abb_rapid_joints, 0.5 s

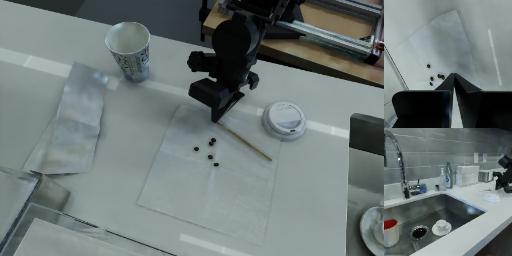R joints -30 114 96 -38 -1 100, 443 -254 26, 48 -26 -84, -63 57 -54, 0. Camera 720 -320 516, -46 3 -89, 3 100 2
MoveAbsJ [-30.2,114.4,95.8,-38.4,-0.7,100.1], vmax, fine, tool0;
g_MoveTo 0.0;

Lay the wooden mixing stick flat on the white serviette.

MoveAbsJ [-30.2,114.5,95.0,-37.4,-0.7,100.1], vmax, fine, tool0;
g_MoveTo 13.1;
